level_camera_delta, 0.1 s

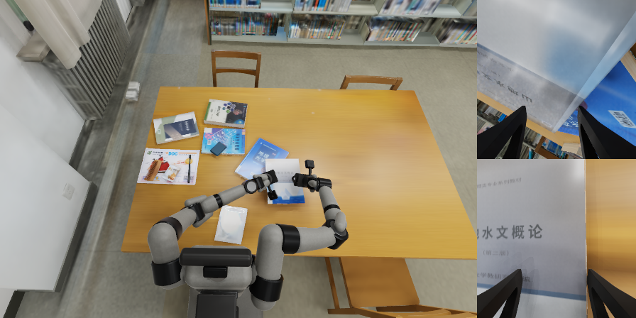R 349 1225 620, -28 80 53, 95 31 4, 57. L 193 1218 626, 30 79 53, -89 44 -16, 46. Camera 1287, 2 85 52, 100 -2 0

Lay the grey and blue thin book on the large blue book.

R482496524502505503499 L503495519500507498499
